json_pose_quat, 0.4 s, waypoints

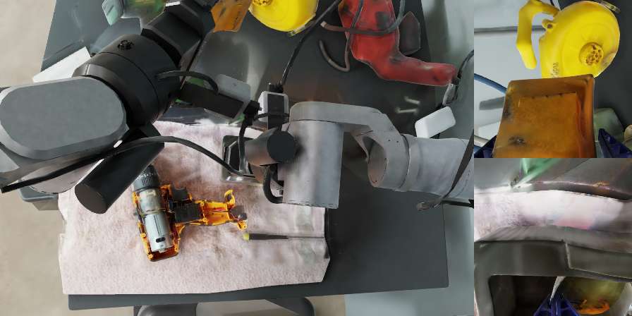R 278 23 33, 18 7 -98, -12 -99 -10, 3. L 438 111 277, 65 -59 -48, -40 26 -88, 72. Camera 146 203 874, 17 -19 -97, -4 -98 18
{"right": {"position": [0.278, 0.023, 0.033], "rotation": [0.042, -0.993, 0.062, -0.088], "gripper": 0.003}, "left": {"position": [0.438, 0.111, 0.277], "rotation": [0.188, -0.376, 0.772, -0.476], "gripper": 0.072}}

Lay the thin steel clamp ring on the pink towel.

{"right": {"position": [0.279, 0.026, 0.089], "rotation": [0.045, -0.993, 0.062, -0.089], "gripper": 0.000}, "left": {"gripper": 0.031}}
